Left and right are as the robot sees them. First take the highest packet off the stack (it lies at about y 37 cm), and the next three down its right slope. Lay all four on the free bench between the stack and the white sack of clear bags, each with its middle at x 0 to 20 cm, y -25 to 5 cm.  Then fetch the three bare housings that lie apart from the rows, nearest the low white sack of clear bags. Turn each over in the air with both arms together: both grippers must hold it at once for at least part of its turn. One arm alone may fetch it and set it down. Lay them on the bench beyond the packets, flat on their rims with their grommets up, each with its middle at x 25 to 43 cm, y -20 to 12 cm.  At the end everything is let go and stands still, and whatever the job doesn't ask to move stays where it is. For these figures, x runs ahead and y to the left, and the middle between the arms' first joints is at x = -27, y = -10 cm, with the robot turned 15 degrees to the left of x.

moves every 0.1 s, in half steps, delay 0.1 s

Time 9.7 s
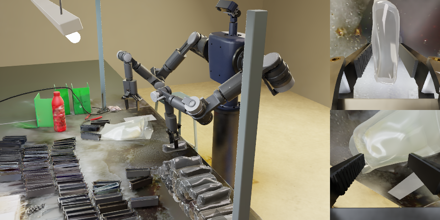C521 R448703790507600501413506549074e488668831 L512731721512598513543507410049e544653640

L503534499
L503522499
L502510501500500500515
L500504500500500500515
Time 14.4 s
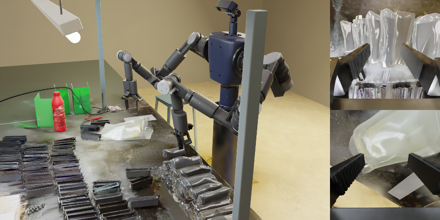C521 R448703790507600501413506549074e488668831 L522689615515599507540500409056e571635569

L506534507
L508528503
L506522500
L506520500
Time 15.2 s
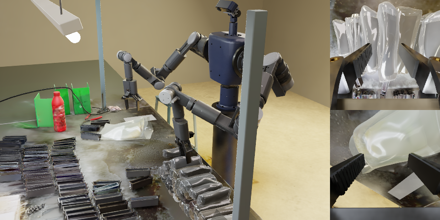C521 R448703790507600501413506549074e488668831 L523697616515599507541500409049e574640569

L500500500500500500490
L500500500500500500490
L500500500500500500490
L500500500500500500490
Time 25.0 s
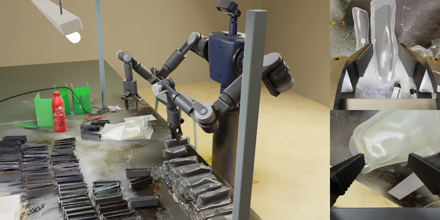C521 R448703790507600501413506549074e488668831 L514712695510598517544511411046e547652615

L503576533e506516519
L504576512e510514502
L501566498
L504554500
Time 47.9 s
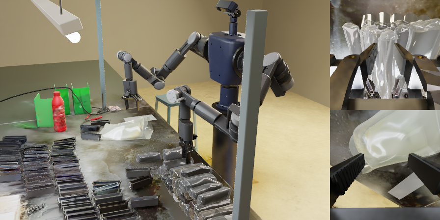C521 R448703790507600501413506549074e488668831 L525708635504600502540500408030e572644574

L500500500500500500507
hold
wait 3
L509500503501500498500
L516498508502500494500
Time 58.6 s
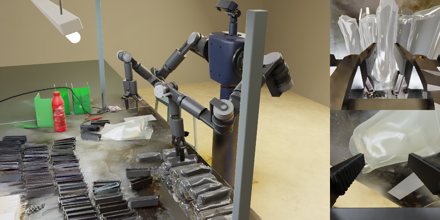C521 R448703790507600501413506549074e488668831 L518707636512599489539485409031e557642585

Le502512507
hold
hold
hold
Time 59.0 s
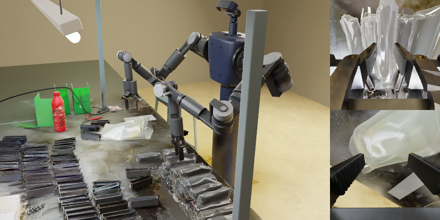C521 R448703790507600501413506549074e488668831 L517706637511599489539486409031e557643586

L499494497
L501486498
L501484498
L500484496
L499490497
hold
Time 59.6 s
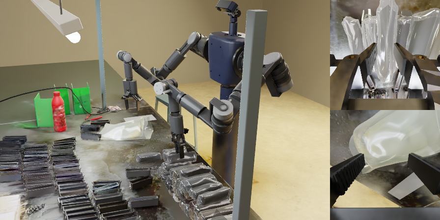C521 R448703790507600501413506549074e488668831 L518703637512599490538486409031e556642586

hold
hold
L500490500
L501480503
L494472511
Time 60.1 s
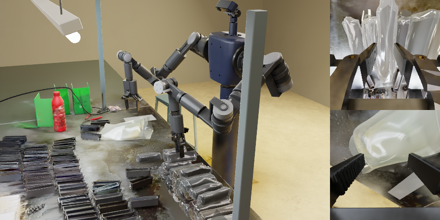C521 R448703790507600501413506549074e488668831 L518702637512599490539486409031e556641587

L486468520
Re495492513 L473470537
Re494492517 L464476551e462502556
R478502496498514506500 L454492566502500501500e461510571
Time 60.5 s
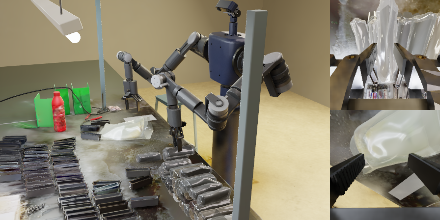C521 R449703790508600501413506550074e488668832 L514695642512599489539486409031e551639592

R457504484494526511500 L447510581504498501500
R441506474493536514493 L444528582504498501500
R429508467492546516493 L442538583506500500500
R423508461489550519489 L442546581506500500500
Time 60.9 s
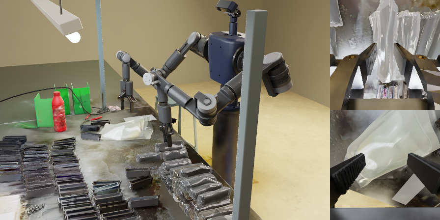C521 R437704787498600497427500568070e488669829 L502698657510599492541488409031e543640607

R419508459488552521495 L442548583504498501500
R419510459489550519491e505506470 L444548584504498501500e480510589
R417510459488550521494e504504465 L445548586506498500500e483506592
R419510459488550521491 L454552579506498500500
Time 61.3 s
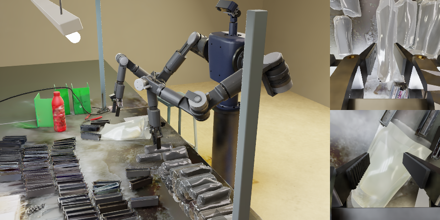C521 R419706780479598494460498592058e490671821 L488709673509599495542492410031e538641623

R420508456489550519495 L459554564
R420510456489548519492 L472558547
R422510456489546519495 L482562538503500499500
R437516464490536515494 L492564523
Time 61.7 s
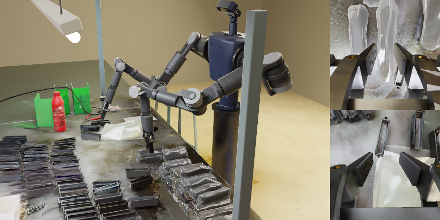C521 R400708774462593499500501600047e492672810 L479721684508600497543494410031e536640637

R450522469492524510500 L497562514
R463528478493514506500 L501552509
R476532485495506502500 L504542506
R484530492 L503530503
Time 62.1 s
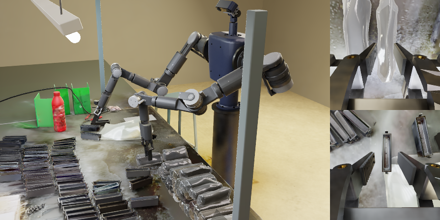C521 R390713770456590502516506599043e493671803 L478733687508600498543495410031e537642643

R488524493 L501520503
R492510493 L502508501500500500517
R496500494 L502502501500500500517
R498498495 L501502498500500500513
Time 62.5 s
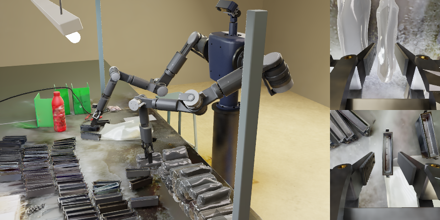C521 R388718769456590502516506599043e493671802 L478736688508600498543495410039e538643644

R498498493
R496498492
R497498497
hold
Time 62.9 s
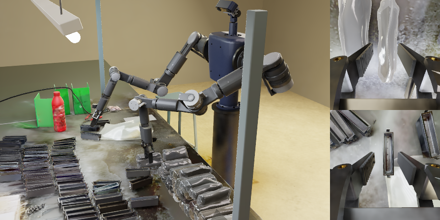C521 R388718769456590501517507598043e493671802 L478736688508600498543495410046e538643644

hold
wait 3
R494512498497498501495 L499484502
R489522494496496500495 L497466501
R489532496496498499490 L494448500
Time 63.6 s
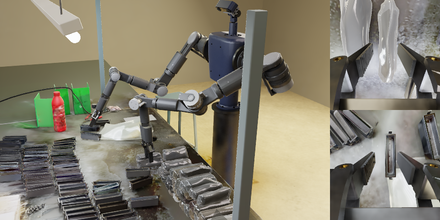C521 R387718768455589499515509598040e493671803 L478735688508600498543495410046e538643644

R484536496496498500490 L494434500
R484536496496498500490 L491424501
R485538499496498499490 L492420499
R487534500498498499492 L492428499
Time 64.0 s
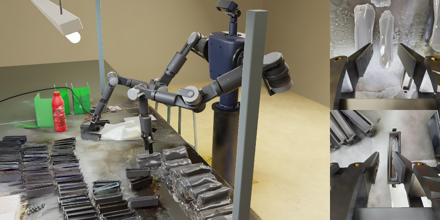C521 R383726766455589496514512598024e493671803 L478721688509600498543494410046e535638642

R489528502 L492440499
R490524498 L496466500
R492520499 L496492500
R496510499500500500495 L498500499e504510508
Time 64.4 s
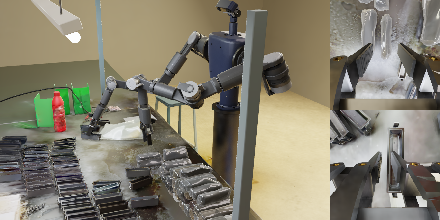C521 R381732767455589495513512598018e493671803 L477710688508600498543495410046e534634641

R500502500500500500495 Le504510508
R500500500500500500492 L502500505
R501500498500500500493
R500500500500500500495
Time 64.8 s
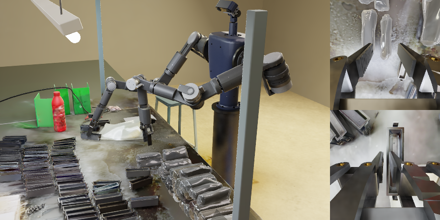C521 R381733767455589495513512598007e492671803 L477710688508600498543495410046e534635642

R500500500500500500496
hold
hold
hold
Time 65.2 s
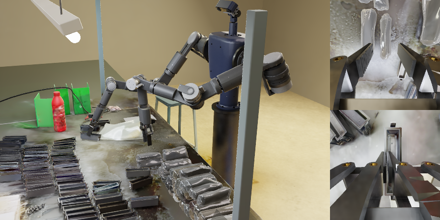C521 R381733767455589495513512598002e492671803 L476710688508600498543495410046e534636640

R500500500500500500505
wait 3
R503476499 L488486498512498507500
R505452498 L476470495527496514500
R508428490497500501500 L465458485539494521500
R511412483494498500500 L458450480549492524500
R518408464483496500500 L454448474552492526500
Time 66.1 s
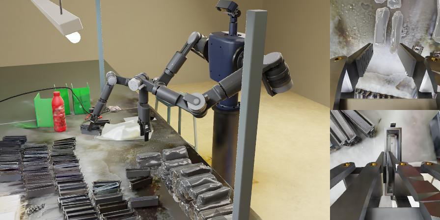C521 R383722766456590494513513598002e491670803 L471702689496598522544521413046e538643628

R524406451476496502500 L454446474552490526500
R534412436466494500500 L452444474554490526500
R537414422460492500500 L455446477554492526500
R542416420458490499500 L455448477555490525505
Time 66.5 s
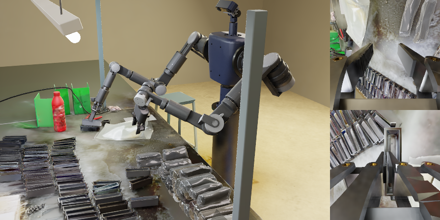C521 R389702753457586473509534594002e491670801 L460688687475577558538563432046e550656612

R543416418456490499500 L457448478555490525505
R542418420456492499500 L458448480555490525505e549550499
R543418418456492499500 L457446484556492523500e537542516
R544416416456492499500 L456448481556492523500
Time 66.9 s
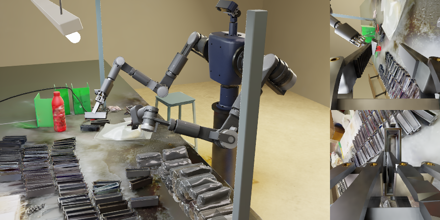C521 R399683735461572443502563578002e495671796 L450674683458540582523592467050e561668611

R544416416456492499500 L453444483557492523500
R544416416456490499500 L456446492552492521500
R546416415456490499500 L456448499548494520500
R545420419458492499500 L462458511537496516500
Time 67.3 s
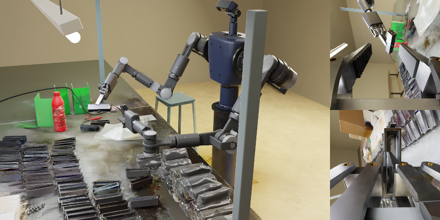C521 R408665717467549419499585552002e501673787 L440662680450497587505600506051e562672621

R544422420458490497500e534508472 L465470521525496507500
R537438435467492498500e525510490 L475476527511500504500
R529456449475494499500 L481488527
R519480473486496497500 L490494515
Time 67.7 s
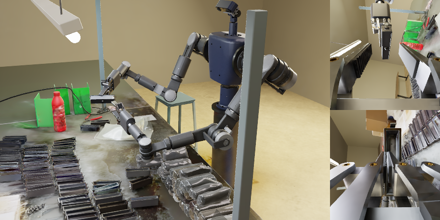C521 R416648702472524407496596526002e507674781 L434657684450481584499598521051e556669630

R505498493e502504505 L496496505
Re498504510
hold
hold
